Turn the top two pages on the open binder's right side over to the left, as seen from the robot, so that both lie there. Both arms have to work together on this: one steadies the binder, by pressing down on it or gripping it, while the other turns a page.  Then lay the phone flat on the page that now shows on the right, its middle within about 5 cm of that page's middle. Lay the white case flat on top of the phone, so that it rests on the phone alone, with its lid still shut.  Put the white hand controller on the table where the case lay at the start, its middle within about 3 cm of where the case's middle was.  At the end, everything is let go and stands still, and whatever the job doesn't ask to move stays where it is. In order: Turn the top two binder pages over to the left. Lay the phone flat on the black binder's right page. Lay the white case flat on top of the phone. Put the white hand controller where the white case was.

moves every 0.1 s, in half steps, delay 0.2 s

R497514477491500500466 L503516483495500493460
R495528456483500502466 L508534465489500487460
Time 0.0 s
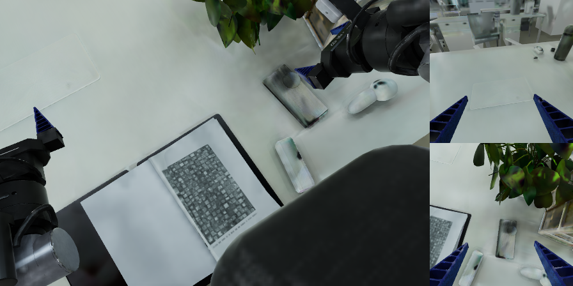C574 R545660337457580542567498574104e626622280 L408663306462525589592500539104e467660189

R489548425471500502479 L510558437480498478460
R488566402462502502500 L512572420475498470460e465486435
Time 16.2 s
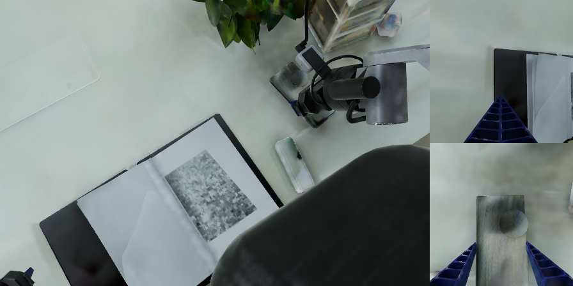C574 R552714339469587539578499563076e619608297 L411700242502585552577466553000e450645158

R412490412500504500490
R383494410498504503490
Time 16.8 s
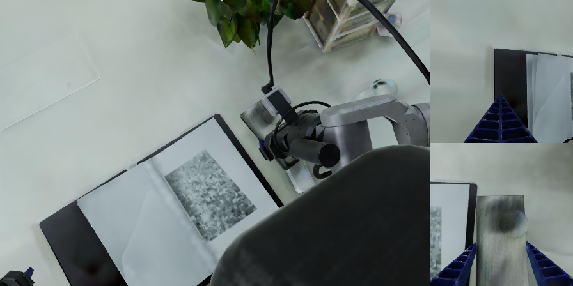C574 R530709312471587540580499560076e610627293 L411700242502585552577466553000e450645158

R393498417501504503490
R414522429
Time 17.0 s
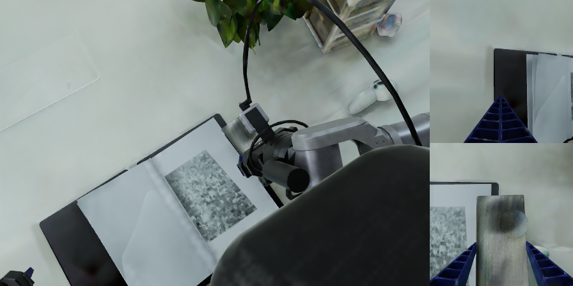C574 R519708303472587541581500558076e599638290 L411700242502585552577466553000e450645158

R432544442
R462564461
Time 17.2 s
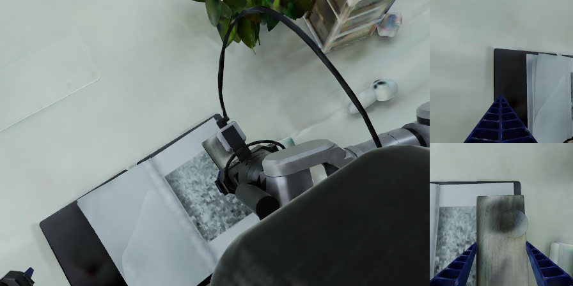C574 R508709295471586541582500557076e588646287 L411700242502585552577466553000e450645158

R474566472
R494548490e490516472
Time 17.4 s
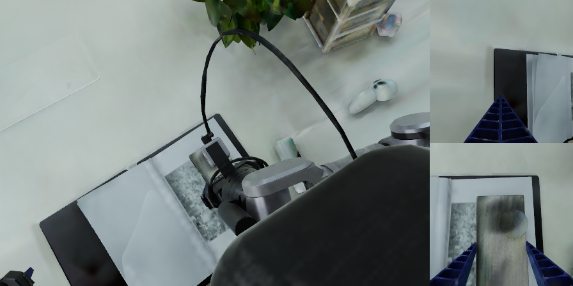C574 R502714289471586541582501557076e582650283 L411700242502585552577466553000e450645158

R501526494e499510481
R502510501
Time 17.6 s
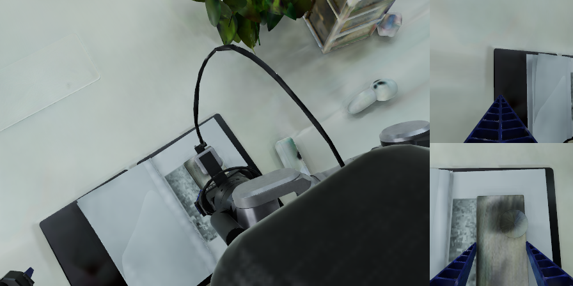C574 R500720287471586541582500557076e579652281 L411700242502585552577466553000e450645158

hold
hold
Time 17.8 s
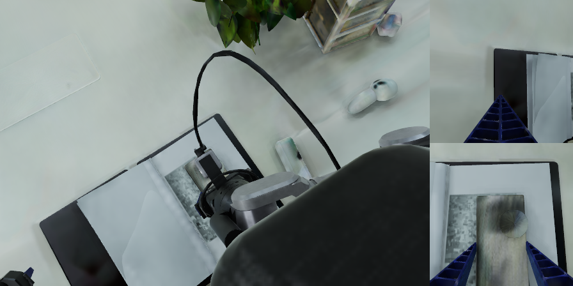C574 R500722287471587541582500557076e579652279 L411700242502585552577466553000e450645158

hold
R500500500500502500517
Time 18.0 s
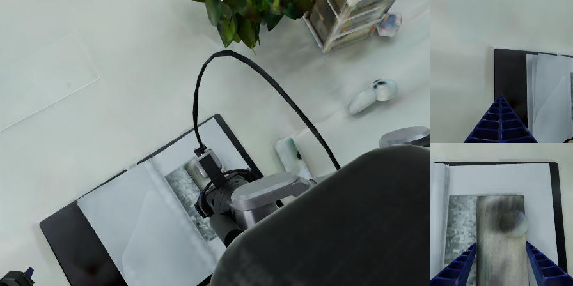C574 R500722287471586541582500557076e579652279 L411700242502585552577466553000e450645158

R501500498500502500517
R501500498498502499515
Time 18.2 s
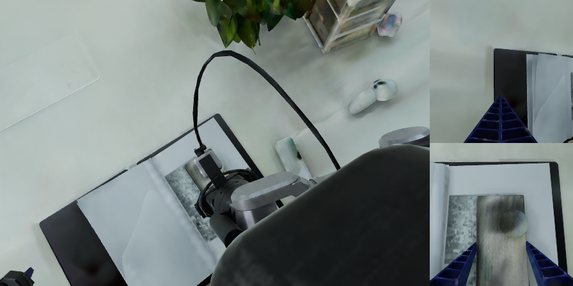C574 R500722287471586541582500557076e579652279 L411700242502585552577466553000e450645158

hold
hold
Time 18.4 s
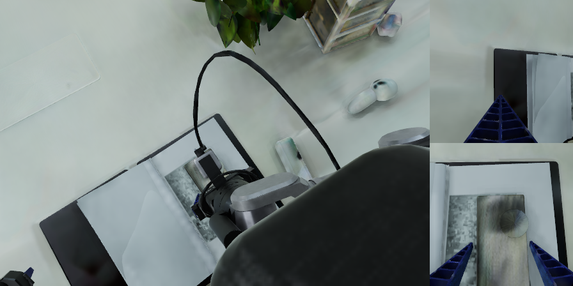C574 R500722287472587541583500556090e579653279 L411700242502585552577466553000e450645158

hold
hold
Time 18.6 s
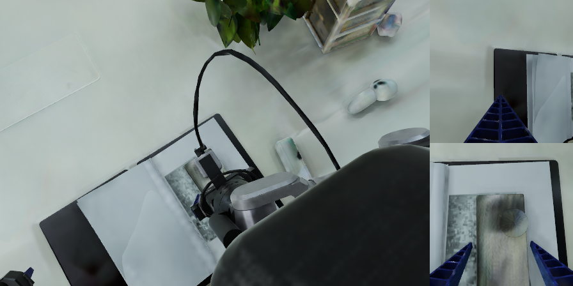C574 R500722287472587541583500556092e579653279 L411700242502585552577466553000e450645158

R499482502493500496500
R499466502487500490500
R499438511478500486500
R507424508470500481500
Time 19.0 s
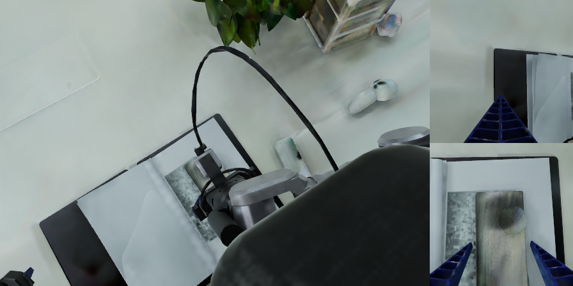C574 R501721286475589538583500556092e578652280 L411700242502585552577466553000e450645158

R550434525476508489500
R593458531485516494500
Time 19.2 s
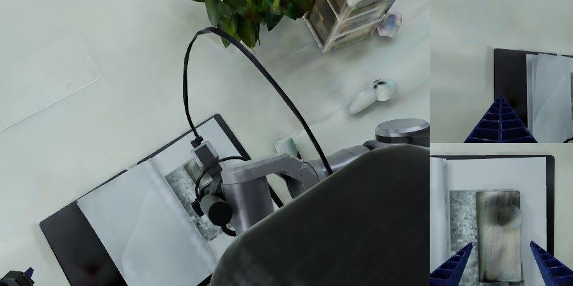C574 R502715286482594528582499557092e576650283 L411700242502585552577466553000e450645158

R628480530487518490500e603460532
R622482527485516494500e608446532
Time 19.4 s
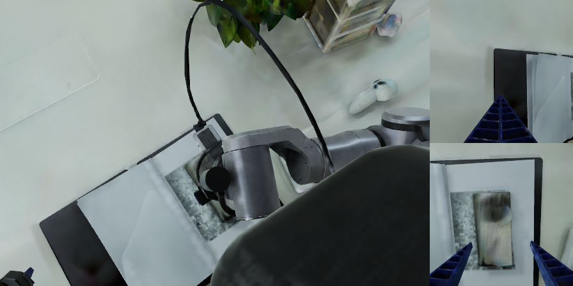C574 R508709289486597521584501554092e578648287 L411700242502585552577466553000e450645158

R625484531488514493500
R624486528488514493500
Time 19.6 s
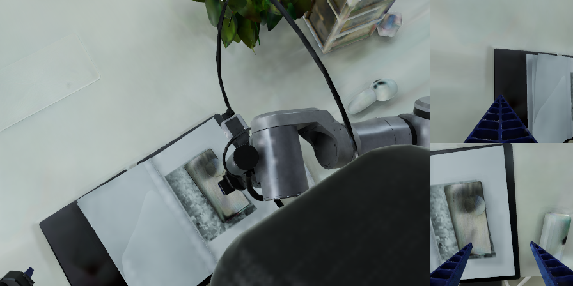C574 R521707291490598516588501548092e589644289 L411700242502585552577466553000e450645158

R600490521490512494500
R575490517494510494500e563438510
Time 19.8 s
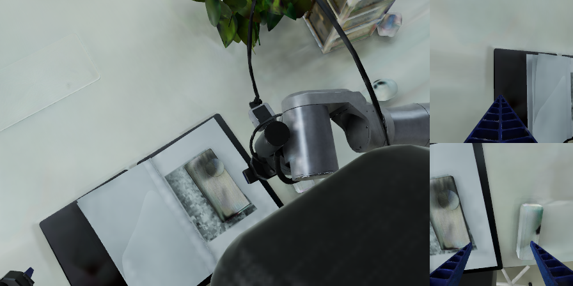C574 R534705294493599512590501544092e600638291 L411700242502585552577466553000e450645158

R537494507497504498500e532460513
R513498505
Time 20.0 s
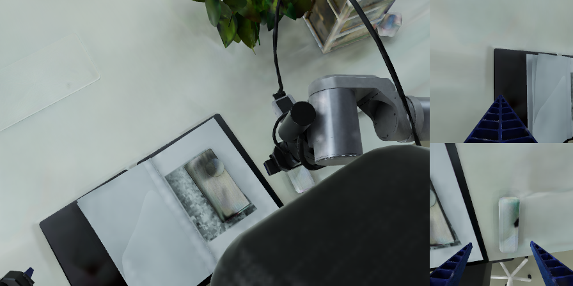C574 R544705296496600509592501540092e608632291 L411700242502585552577466553000e450645158

hold
hold
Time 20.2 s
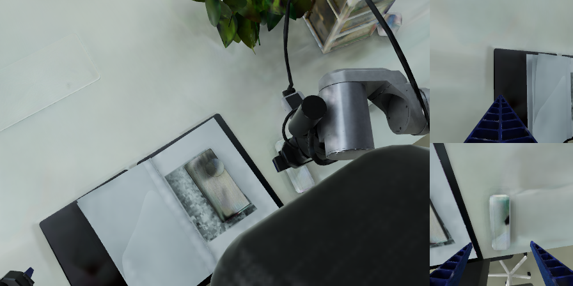C574 R547704297496600508592500539092e611629292 L411700242502585552577466553000e450645158

hold
R500538500500500500480
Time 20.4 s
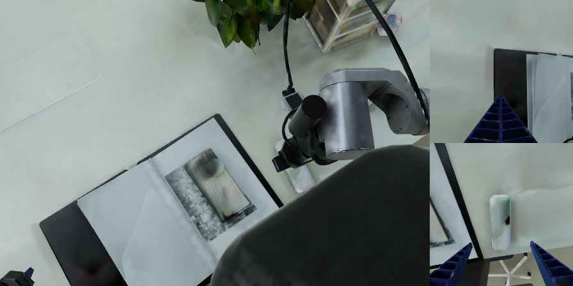C574 R547704297496600508592500539092e611629292 L411700242502585552577466553000e450645158

R498578503500500500480
R500584496497500498488
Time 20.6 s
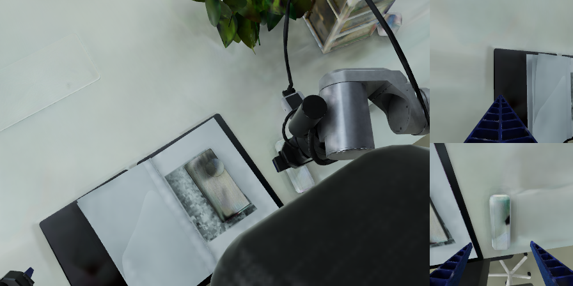C574 R547705297496600509592500539088e611629291 L411700242502585552577466553000e450645158

R501570498
R500548500
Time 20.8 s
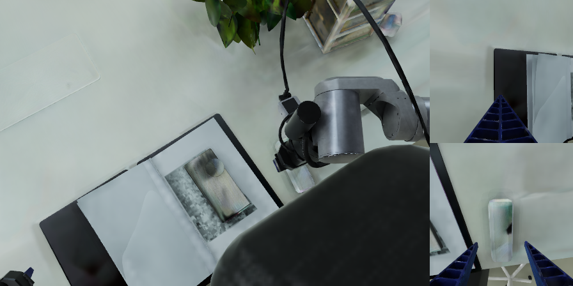C574 R546713298496600508592501540074e610632290 L411700242502585552577466553000e450645158

R503534499
R500516500
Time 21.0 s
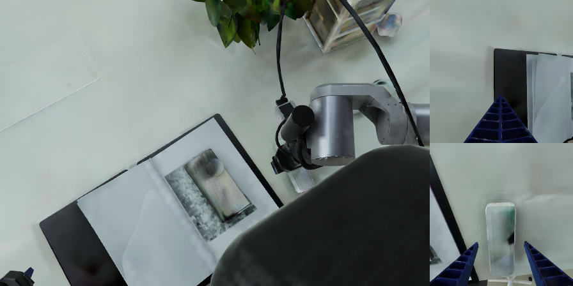C574 R546720298496600508592500539073e609634288 L411700242502585552577466553000e450645158

R499506497
hold
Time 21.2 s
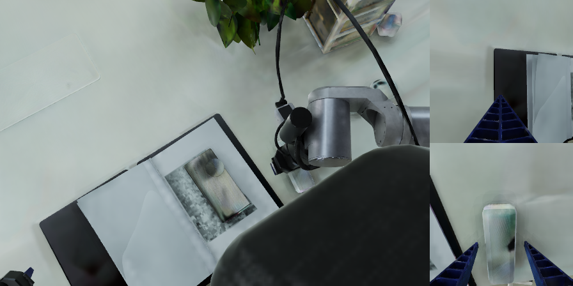C574 R546722298496600508592500539073e609635288 L411700242502585552577466553000e450645158

hold
hold
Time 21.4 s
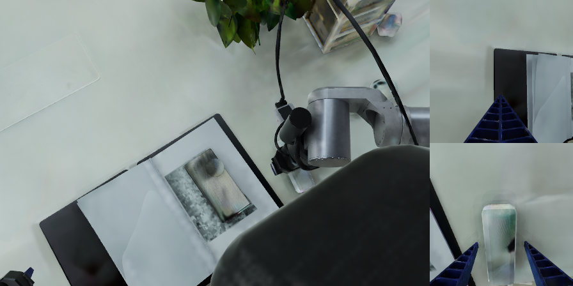C574 R546723298496600508592500539073e609635288 L411700242502585552577466553000e450645158

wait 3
R500500500500500500460
R500500500500500500460
R500500500500500500460
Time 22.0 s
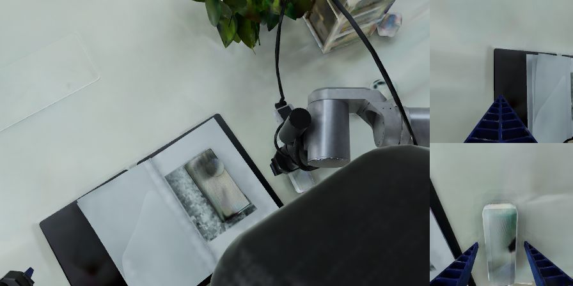C574 R546723298496600508592500539066e608635287 L411700242502585552577466553000e450645158

R500500500500500500460
R500500500500500500460
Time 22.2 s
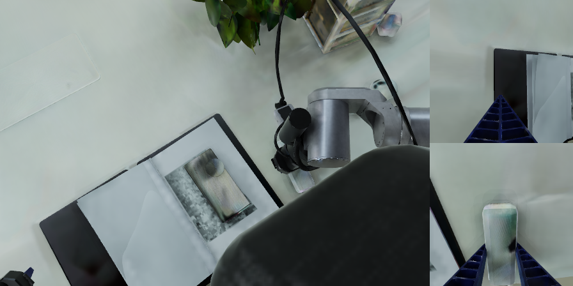C574 R546723298496600508592500539043e608635287 L411700242502585552577466553000e450645158

R500500500500500500460
R500490500
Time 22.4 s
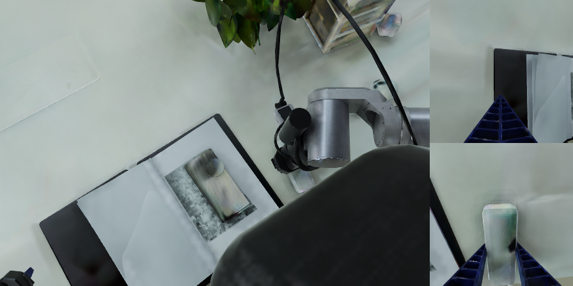C574 R546723298496600508592500539043e608635287 L411700242502585552577466553000e450645158

R500480500
R495450502
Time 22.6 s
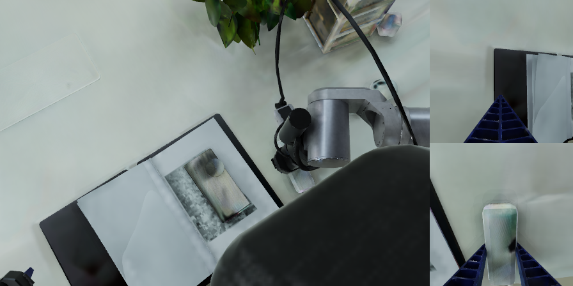C574 R546723298497600507592500539043e609635288 L411700242502585552577466553000e450645158

R491424504
R447442496503494502490
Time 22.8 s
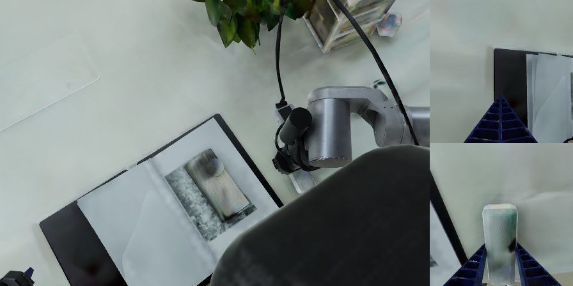C574 R546720297497600507592500539043e609635288 L411700242502585552577466553000e450645158

R412470485503488502490
R390488471499484502490
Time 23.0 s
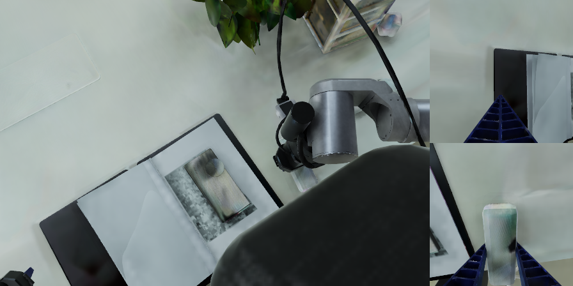C574 R545713297497600507592499539043e607634290 L411700242502585552577466553000e450645158

R396496477500486500490
R395500476502486501490e394512526
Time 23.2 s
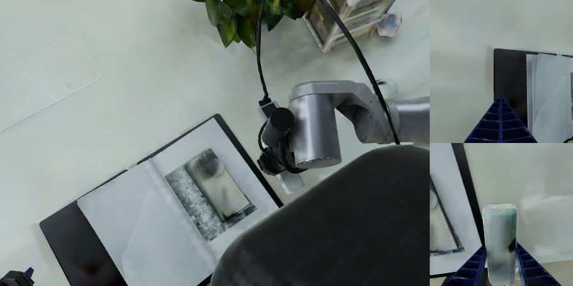C574 R535711294496600507590500544043e599637292 L411700242502585552577466553000e450645158

R397500475502486501490e394500526
R398502478502484501490
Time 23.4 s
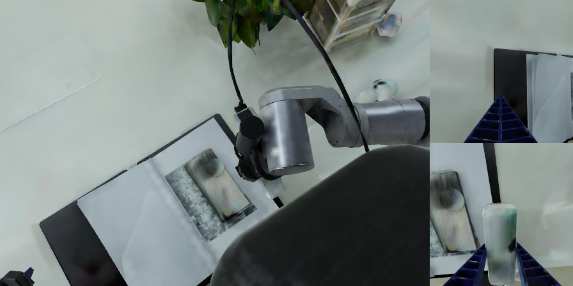C574 R524710291496600507588500548043e588640294 L411700242502585552577466553000e450645158

R401508477500486500490
R434528486500492500490
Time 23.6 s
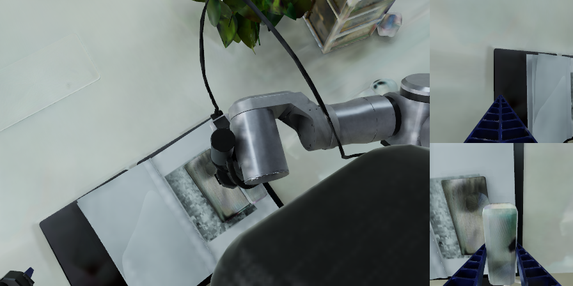C574 R513711289495600507585500553043e577641296 L411700242502585552577466553000e450645158

R463546496e463498497
R491540500e485494503
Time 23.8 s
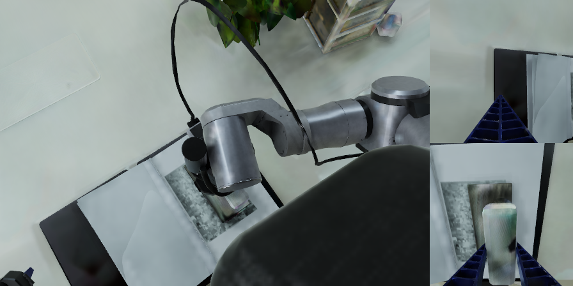C574 R504712286494600507582501557043e568641295 L411700242502585552577466553000e450645158

R496520500
R499506502
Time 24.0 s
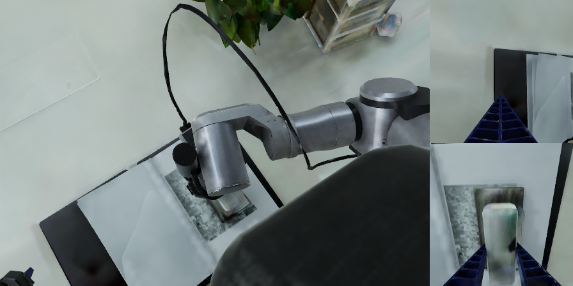C574 R501717286495600507582501557043e566641295 L411700242502585552577466553000e450645158

hold
hold
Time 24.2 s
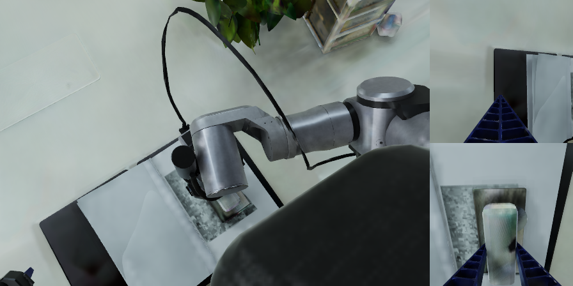C574 R501718286495600507582500557043e565641295 L411700242502585552577466553000e450645158

hold
R500500500500502500523
R500500500500502500523
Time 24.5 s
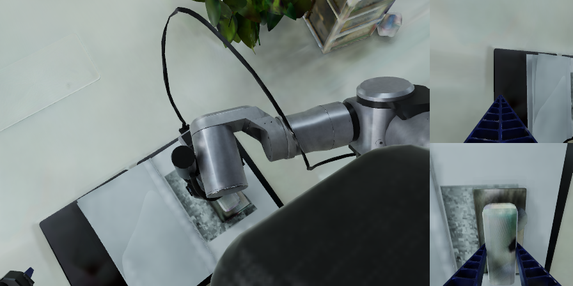C574 R501719286495600507582500557043e565641295 L411700242502585552577466553000e450645158

R500500500500500500520
R500500500500500500505
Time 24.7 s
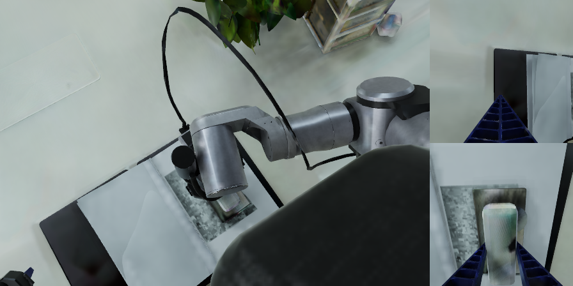C574 R501719286495600507582500557053e565641295 L411700242502585552577466553000e450645158

hold
hold
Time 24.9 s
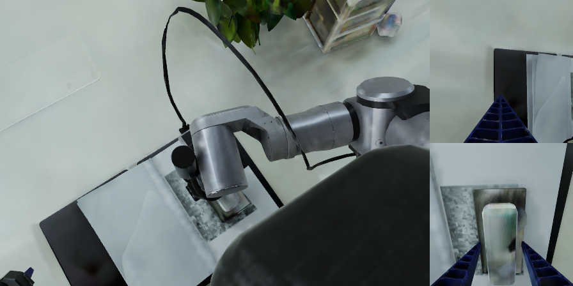C574 R501719286495600507582500557065e565641295 L411700242502585552577466553000e450645158

hold
R500478500
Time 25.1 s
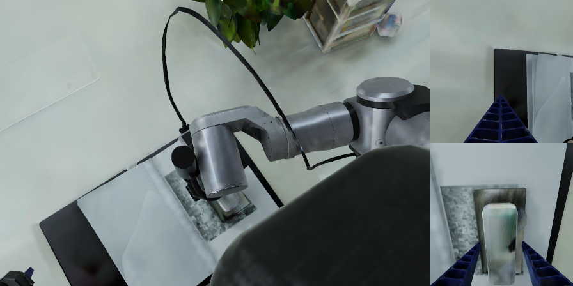C574 R501719286495600507582500557066e565641295 L411700242502585552577466553000e450645158

R500456500
R504426509
R514408512
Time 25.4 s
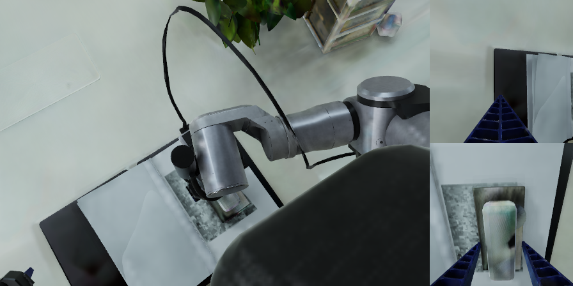C574 R501716285495600506582500557066e565641296 L411700242502585552577466553000e450645158

R542430532503522502500e537456544
R569462545504544500500e567456540
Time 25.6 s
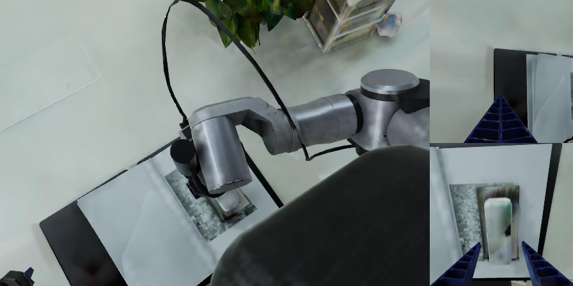C574 R503708286496600506583500556066e566638298 L411700242502585552577466553000e450645158

R594486557504548497500
R596494553503546499500
